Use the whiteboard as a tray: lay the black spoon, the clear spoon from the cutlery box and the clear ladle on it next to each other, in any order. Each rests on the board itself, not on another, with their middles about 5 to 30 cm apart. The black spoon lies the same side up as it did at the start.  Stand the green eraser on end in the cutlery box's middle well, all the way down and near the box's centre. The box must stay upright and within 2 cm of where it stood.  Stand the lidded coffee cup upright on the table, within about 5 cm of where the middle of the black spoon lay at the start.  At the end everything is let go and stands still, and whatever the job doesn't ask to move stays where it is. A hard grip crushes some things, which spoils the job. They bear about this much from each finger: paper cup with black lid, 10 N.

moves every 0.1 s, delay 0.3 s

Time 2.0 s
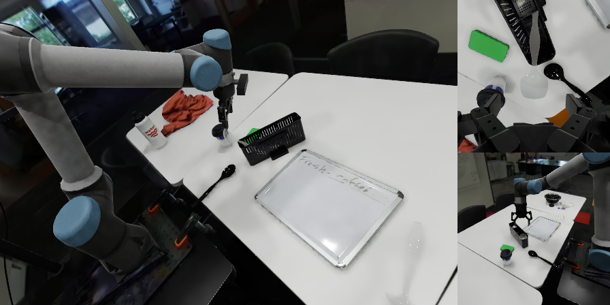C538 R449613429469595506480500402085

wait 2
R498505500
R495510500500501500500
R492515500
R490519500500502500500
R491517500
R491519500
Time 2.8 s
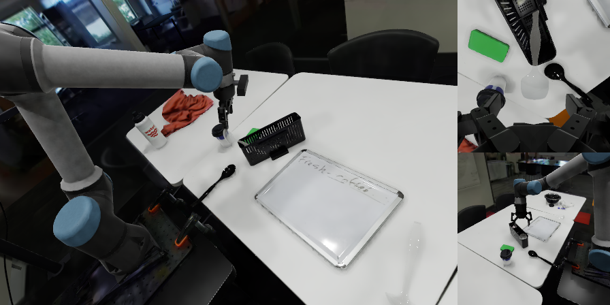C538 R448615429470595507480500402085

R491520500
R491522500
R491523500
R491521500
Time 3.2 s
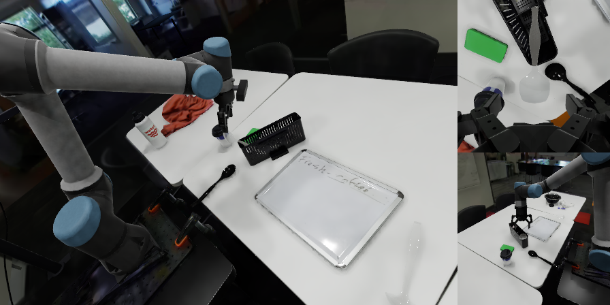C538 R446619429470595507479500402085

R492522501
R492522501
R491523501
R491523501
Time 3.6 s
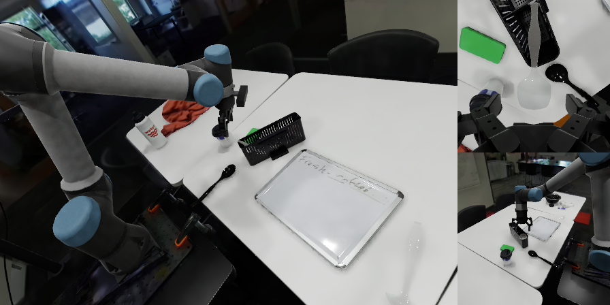C538 R445624429470595507478500402085

R492521501
R493519500
R495514500
R496511500
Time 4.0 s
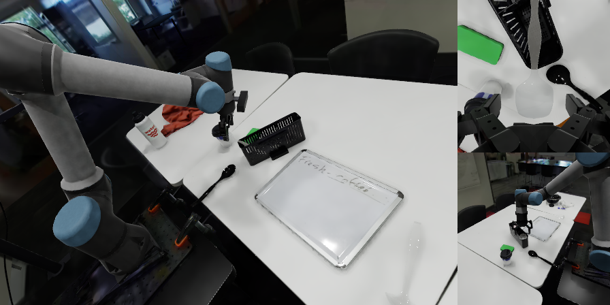C538 R443629430470595507478500402085

R497507500499500500460
R497504500499500500460
R498502499499500500460
R498501499
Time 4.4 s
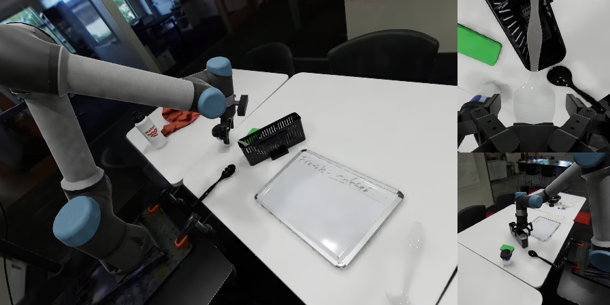C538 R442632430470595507478500402085

R499500499500500500460
R499500499500500500460
R499500499500500500460
R499500499500500500460
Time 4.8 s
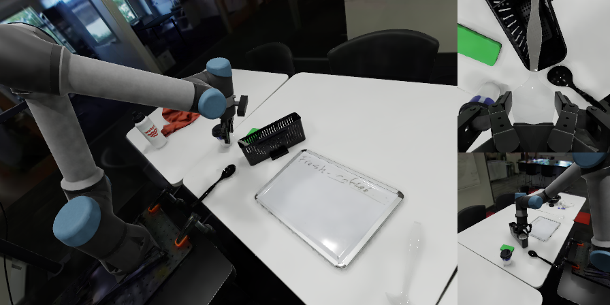C538 R442633430470595507478500402053

R493487500500500499460
R487473501499500497490
R481455503498500493490
R477442504497500488490
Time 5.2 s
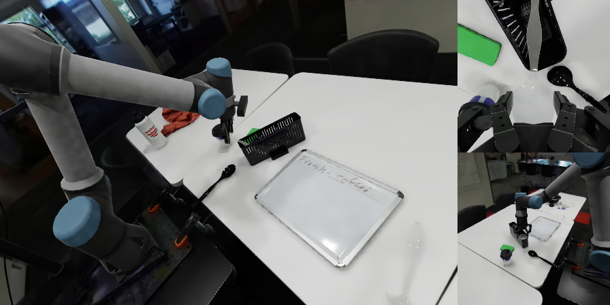C538 R442633430470595507478500402053

R477435504496500482490
R477432504495500477490
R480438504495500477490
R483445503496500478490
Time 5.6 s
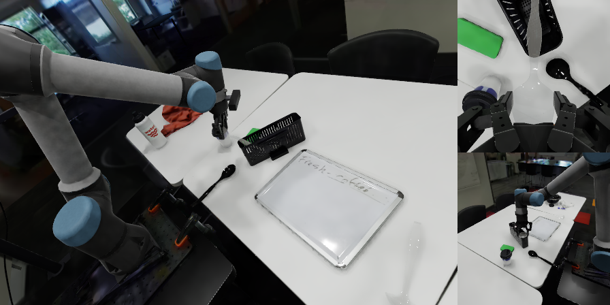C538 R437622431476597505478500402053

R489461502497500484490
R493474501498500489490
R496485500499500494490
R498491500500500497490
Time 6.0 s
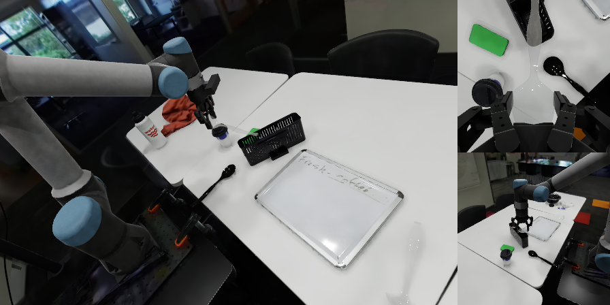C538 R432607432496600500478499402053

R499495500
R500496500
R500498500
hold
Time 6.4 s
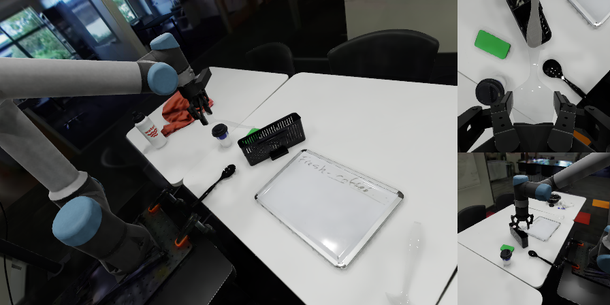C538 R431605432499600500478499402053

hold
hold
hold
hold
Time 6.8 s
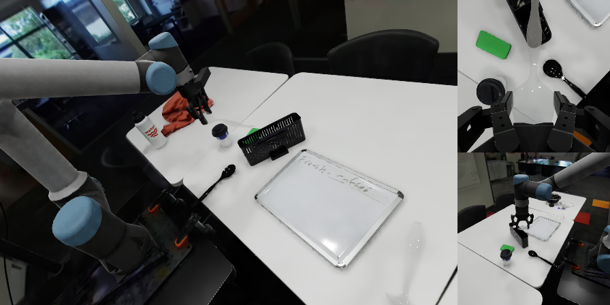C538 R432605432500600500478500402053

R507504498499502499490
R527515491498506497490
R554532480496513493490
R585551464493520489490
R610569445491527485490
R592559452492523487490
R601568435491527485490
R573551449493520489490
